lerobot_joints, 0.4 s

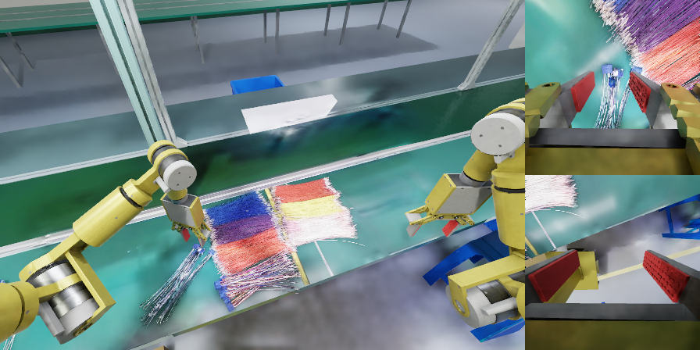R joints -57 84 -108 115 24 -143 -147, 413 -429 191, -1 0 -100, -1 -100 1, 83. L joints -124 -96 137 -84 -22 110 -33, 474 216 66, -1 0 -100, -32 -95 0, 49. Torso joints 214. Base. Camera 59 1 764, 71 0 -71, -1 -100 -1
{"right_j1.pos": -57.3, "right_j2.pos": 84.5, "right_j3.pos": -108.3, "right_j4.pos": 115.1, "right_j5.pos": 24.0, "right_j6.pos": -143.3, "right_j7.pos": -146.9, "right_grip.pos": 100, "left_j1.pos": -123.7, "left_j2.pos": -95.6, "left_j3.pos": 137.1, "left_j4.pos": -83.8, "left_j5.pos": -22.4, "left_j6.pos": 110.4, "left_j7.pos": -32.9, "left_grip.pos": 59, "t1.pos": 214.0, "forward.pos": 0.0, "left.pos": 0.0, "turn_left.pos": 0.0}

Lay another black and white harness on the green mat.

{"right_j1.pos": -57.3, "right_j2.pos": 84.5, "right_j3.pos": -108.3, "right_j4.pos": 115.1, "right_j5.pos": 24.0, "right_j6.pos": -143.3, "right_j7.pos": -146.9, "right_grip.pos": 100, "left_j1.pos": -119.7, "left_j2.pos": -93.3, "left_j3.pos": 138.4, "left_j4.pos": -88.6, "left_j5.pos": -21.4, "left_j6.pos": 110.5, "left_j7.pos": -33.2, "left_grip.pos": 44, "t1.pos": 214.0, "forward.pos": 0.0, "left.pos": 0.0, "turn_left.pos": 0.0}
